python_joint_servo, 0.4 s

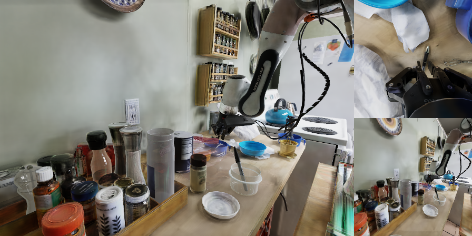R joints 15 22 -24 -138 -26 178 50, 561 -85 29, 30 -20 -93, 51 86 -1, 27. Camera 106 730 330, 68 -71 -21, -72 -69 0
arm.servo_j([0.255, 0.387, -0.416, -2.411, -0.450, 3.113, 0.875])
arm.gripper.move(0.027)

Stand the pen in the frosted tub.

arm.servo_j([0.235, 0.451, -0.394, -2.374, -0.436, 3.152, 0.882])
arm.gripper.move(0.028)
